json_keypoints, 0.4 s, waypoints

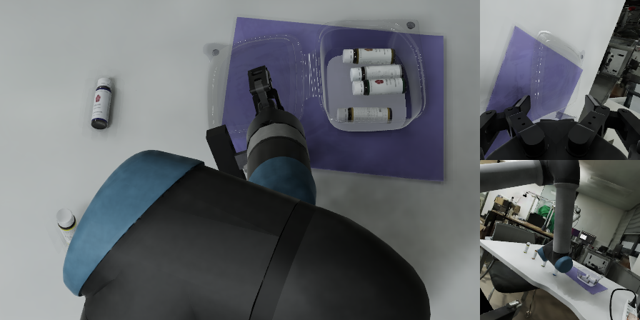R 752 -74 59, 81 1 -59, 56 34 76, 85. Camera 150 -34 1007, 48 0 -88, 1 -100 0
{"arm": {"points": [655.0, -74.8, 130.2, 722.7, -91.7, 19.5, 780.8, -56.4, 99.1]}}

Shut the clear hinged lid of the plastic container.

{"arm": {"points": [664.9, -78.9, 144.8, 731.0, -80.1, 31.8, 792.7, -76.0, 116.5]}}
